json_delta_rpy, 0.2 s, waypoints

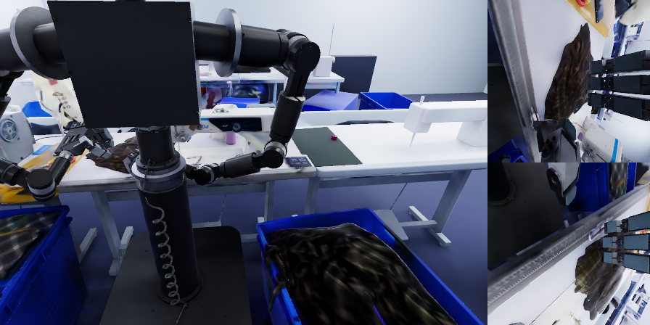R 155 121 2, 21 2 -98, -92 -34 -20, 86, tips -110 -52 139, -140 -148 131, -114 -168 136, -88 -186 128. L 232 264 120, 31 -43 -85, 90 42 11, 48, tips -110 61 134, -113 118 134, -87 136 133, -66 157 126. Camera -812 -185 621, 87 -10 -49, -11 -99 0

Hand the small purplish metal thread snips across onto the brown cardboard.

{"right": {"position": {"x": 0.1, "y": -2.4, "z": -0.2}, "rotation": {"roll": 0.0, "pitch": 0.0, "yaw": -0.4}, "grip": 0.74, "thumb": {"thumb_x": 0.0, "thumb_y": -0.1, "thumb_z": 0.0}, "index": {"index_x": 0.4, "index_y": 0.4, "index_z": 0.0}, "middle": {"middle_x": 0.0, "middle_y": 0.1, "middle_z": 0.0}, "ring": {"ring_x": 0.0, "ring_y": 0.1, "ring_z": 0.0}}, "left": {"grip": 0.41, "thumb": {"thumb_x": 0.1, "thumb_y": 0.0, "thumb_z": 0.0}, "index": {"index_x": -0.2, "index_y": 0.2, "index_z": 0.0}, "middle": {"middle_x": -0.1, "middle_y": 0.1, "middle_z": 0.0}, "ring": {"ring_x": -0.1, "ring_y": 0.2, "ring_z": 0.0}}}
